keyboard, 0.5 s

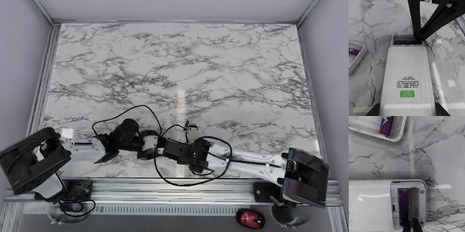R 57 836 114, -4 98 19, 100 5 -6, 4. L -47 850 141, 85 53 -4, -4 0 -100, 55. Camera 863, 0 95 30, 100 0 0

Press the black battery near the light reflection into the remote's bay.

R> a3 r19 s2 L> x6
